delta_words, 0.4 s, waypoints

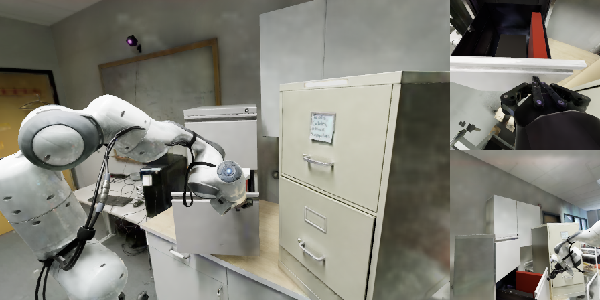R 29 450 825, 8 72 69, 99 1 -12, 0. Camera 738, -1 24 97, 100 5 0

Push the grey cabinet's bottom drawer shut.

R right 12 away 102 tipaway 0 close 1
